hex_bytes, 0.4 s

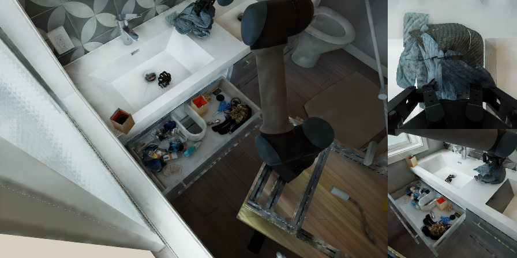R 64 878 1137, -17 97 19, 76 0 66, 44. Camera 983, 2 89 45, 100 -2 0

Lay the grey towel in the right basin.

8649414C87F98067FFF35
